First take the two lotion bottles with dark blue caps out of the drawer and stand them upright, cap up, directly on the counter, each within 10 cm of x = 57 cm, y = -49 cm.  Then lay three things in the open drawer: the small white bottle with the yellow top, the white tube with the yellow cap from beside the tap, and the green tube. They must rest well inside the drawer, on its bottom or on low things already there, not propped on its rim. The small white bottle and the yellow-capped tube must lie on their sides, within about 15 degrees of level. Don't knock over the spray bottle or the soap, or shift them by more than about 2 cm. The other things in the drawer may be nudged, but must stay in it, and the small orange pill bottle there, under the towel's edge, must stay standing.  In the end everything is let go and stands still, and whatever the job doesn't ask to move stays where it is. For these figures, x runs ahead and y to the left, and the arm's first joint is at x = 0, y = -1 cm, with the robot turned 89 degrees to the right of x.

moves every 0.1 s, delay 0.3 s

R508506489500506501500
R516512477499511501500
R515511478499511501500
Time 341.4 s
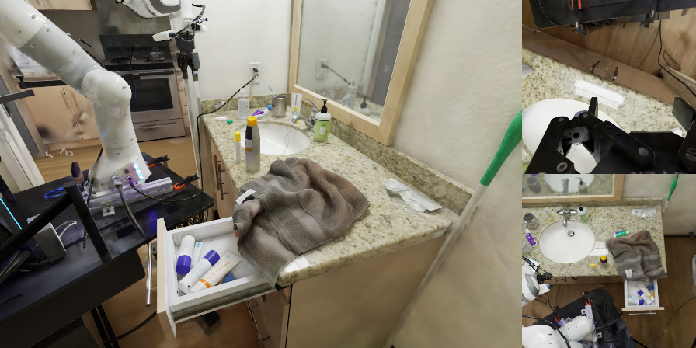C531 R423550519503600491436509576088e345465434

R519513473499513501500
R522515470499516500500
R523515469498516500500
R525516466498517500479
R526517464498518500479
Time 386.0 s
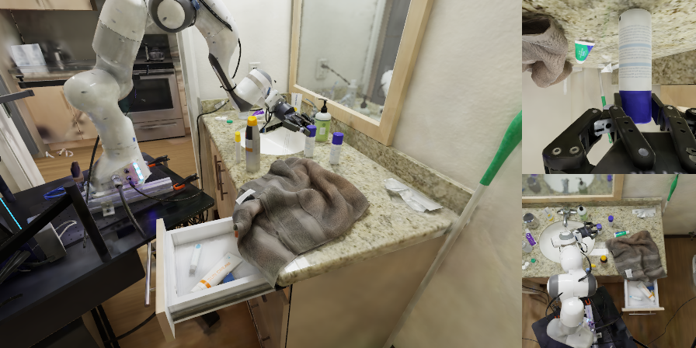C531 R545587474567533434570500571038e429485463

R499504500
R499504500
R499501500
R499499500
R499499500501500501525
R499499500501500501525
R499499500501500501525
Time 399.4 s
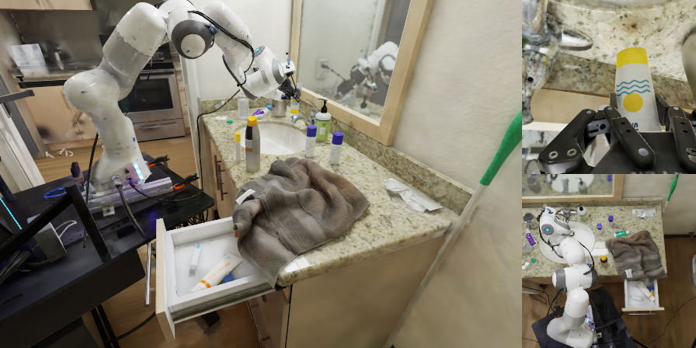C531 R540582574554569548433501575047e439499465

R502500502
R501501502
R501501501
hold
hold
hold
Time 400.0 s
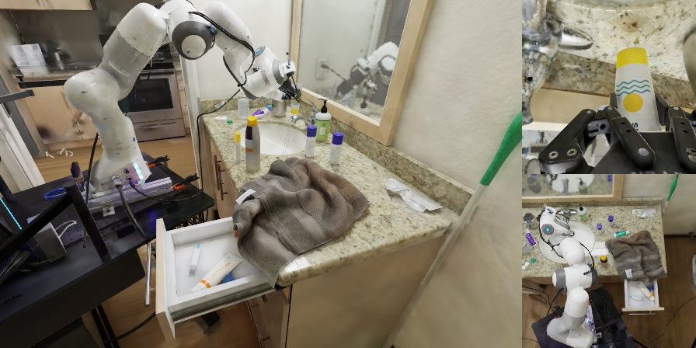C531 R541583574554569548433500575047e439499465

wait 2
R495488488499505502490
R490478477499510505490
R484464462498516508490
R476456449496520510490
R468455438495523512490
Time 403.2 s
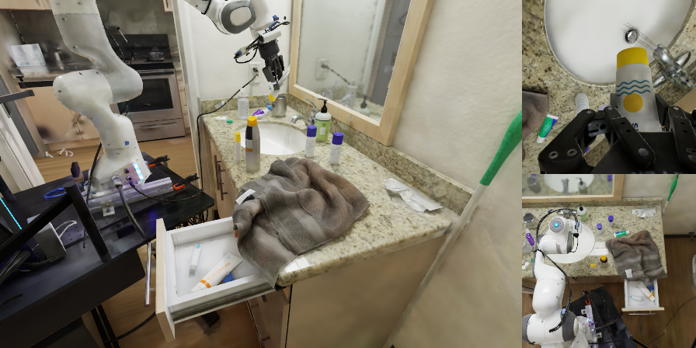C531 R514551507530595509544478587047e384460465

R469501456500518510490
R467501454501520511490
R469502461501517510490
R468501458501518510490
R467501456503520511490
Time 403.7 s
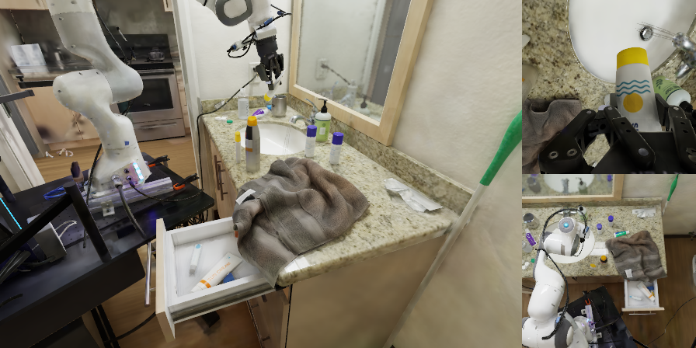C531 R509549494523597508562480576047e378460468

R469503463502517510490
R468502460503518510490
R466501459504520511490
R468502466503517510490
R468501463504519510490
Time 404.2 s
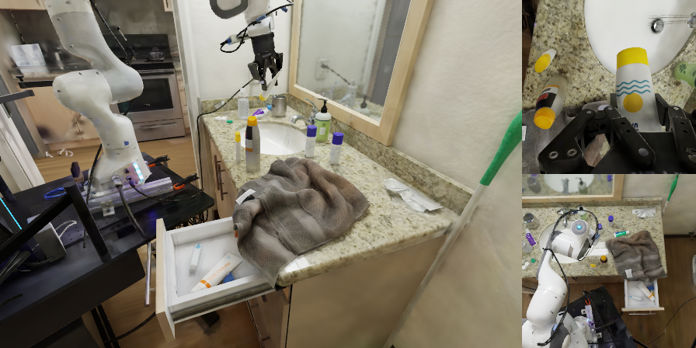C531 R504546480516598510577481561047e375460469

R466501462505521510490
R469502468504517509490
R467502465505518509490
R466501464506520510490
R468502470505517509490
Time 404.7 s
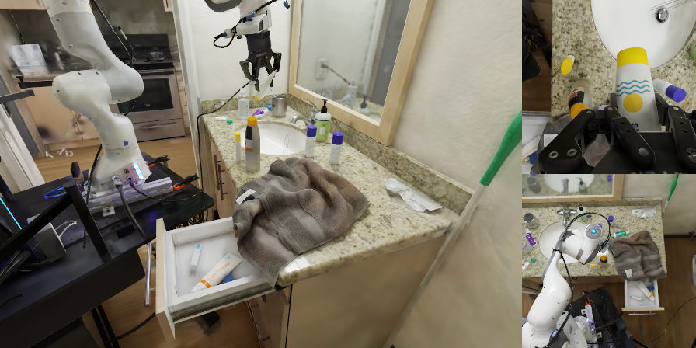C531 R498544466511598515591484539047e372460469

R468501467506518509490
R467501466507520509490
R469502473506517509490
R468503470507519509490
R467504468508521509490
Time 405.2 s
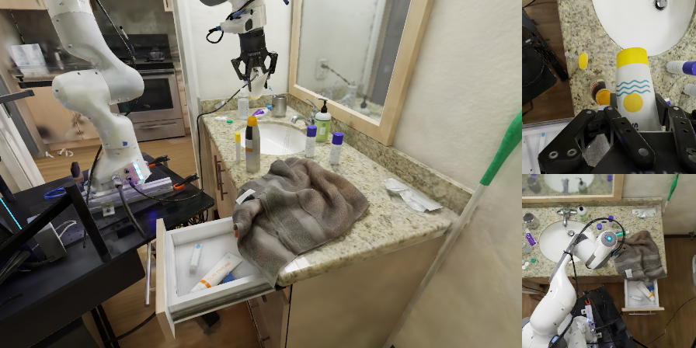C531 R493542454509597520597487521047e371459469

R470505475507517508490
R469509472508518507490
R468513471509520507490
R470514477508517507490
R469519476509517507490
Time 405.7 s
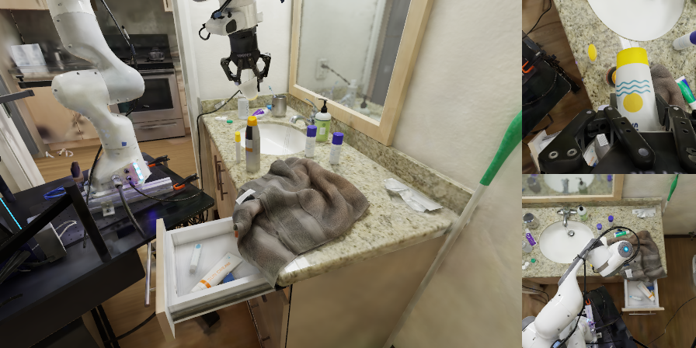C531 R488540441509596527600491499047e371459467

R469523476510518507490
R471524479509517507490
R472529477510517506490
R475532476510518505490
R477534476510518505490
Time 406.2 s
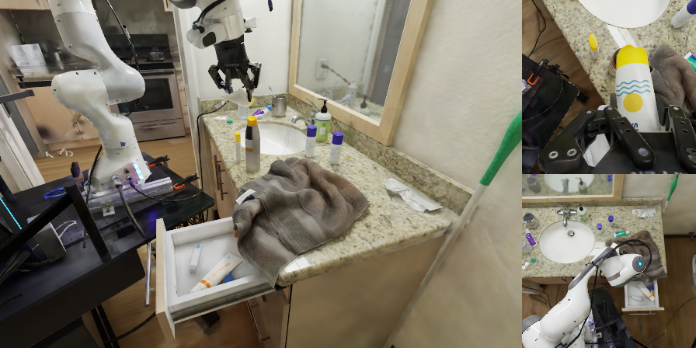C531 R482544429513593534597495478047e371459466

R478536474510518504490
R478538474510518504490
R479536476510518504490
R479537475510518503490
R479536475510519503490
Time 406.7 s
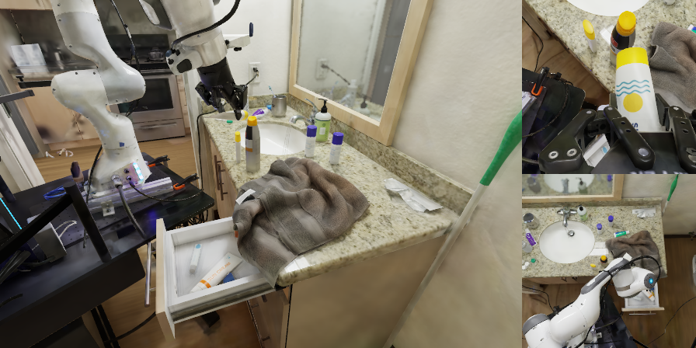C531 R475554416519589541590500457047e373459461

R480535476510518502490
R480535476511518502490
R480536476511518501490
R480534478510516501490
R480535477510516500490
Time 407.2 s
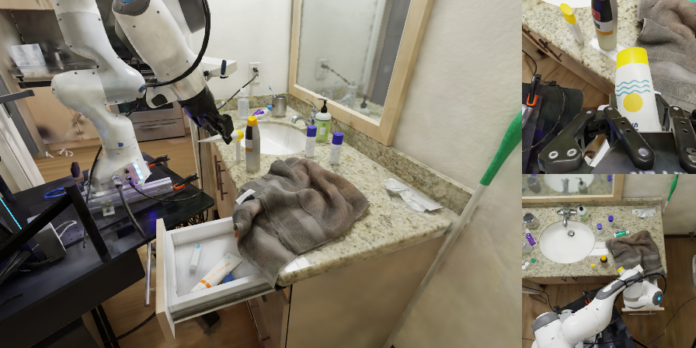C531 R470565403529584545578506438047e376459454

R480535477511516499490
R481534478510515499490
R482536478510515499490
R483537479510515498490
R485534483509513498490
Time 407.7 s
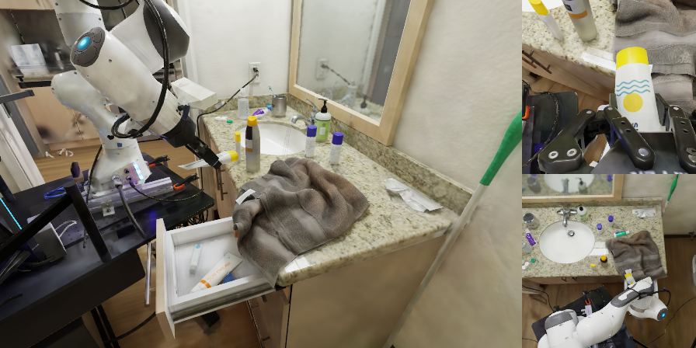C531 R464576391541579545563511423047e379460444

R485536484509513498490
R486538484509513498490
R489533488508510498490
R490537488507509497490
R491539487507509497490
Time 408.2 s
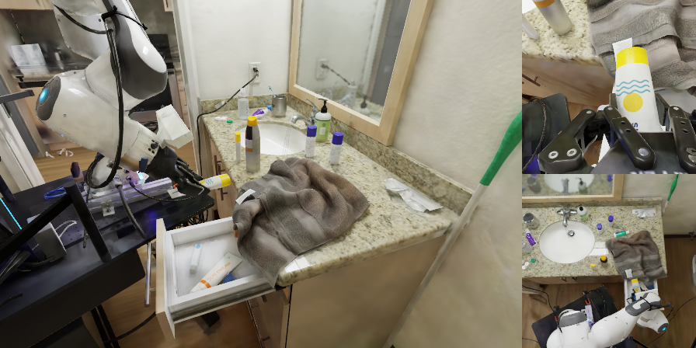C531 R460587381551574543549516415047e382462435

R494533491506507497490
R494537492506506498490
R496540493506506498490
R498532497505504498490
R500535500505503498490
